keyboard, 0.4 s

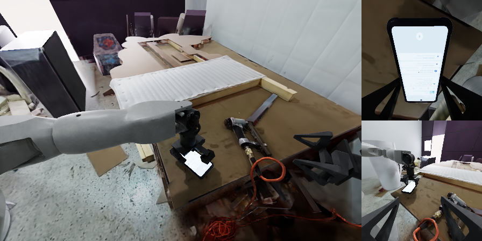R 331 321 218, -87 8 49, 49 -1 87, 89. L 33 487 297, 7 100 -4, -71 2 -70, 82. Base. Camera 545, 0 70 72, 100 0 0

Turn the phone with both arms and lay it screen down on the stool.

R> a4 f3 q1 L> d11 r49 s1 k5 q8 l14 x14
